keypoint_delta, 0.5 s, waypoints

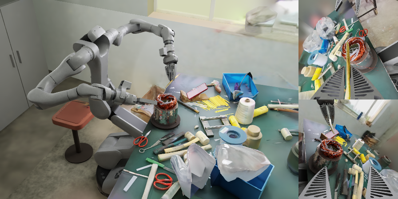R 1 958 1361, 82 46 34, 55 -51 -66, 119. L 153 962 1657, 7 69 -72, -77 50 41, 14. Camera 1226, 0 56 83, 100 0 0

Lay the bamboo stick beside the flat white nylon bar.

R500500500498502503503498497 L504481472508490491485504501
